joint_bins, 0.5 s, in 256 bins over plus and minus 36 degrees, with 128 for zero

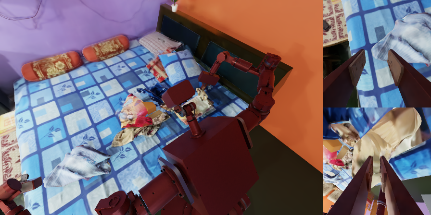R joints 41 25 7 -77 104 84 50, 435 -502 254, 6 31 -95, -60 -75 -28, 9. L joints -6 38 -75 -66 -59 83 28, 485 742 219, 51 -8 -86, -29 -95 -8, 34. Camera -87 306 1127, 50 -38 -78, -59 -81 1

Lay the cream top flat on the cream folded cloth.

124 136 124 119 121 119 143 0 128 128 128 128 128 128 128 117
